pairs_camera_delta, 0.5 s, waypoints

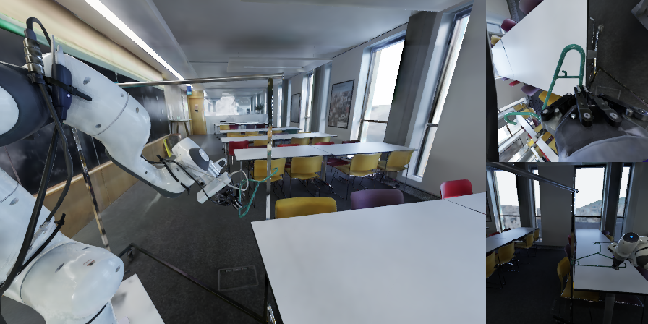R -20 183 721, 61 73 31, -79 60 12, 8. Camera 683, -3 -96 -28

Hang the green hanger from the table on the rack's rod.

position x=-118 y=-187 z=+51 rotation rx=+0.1 ry=+11.1 rz=-21.7 grip=-8
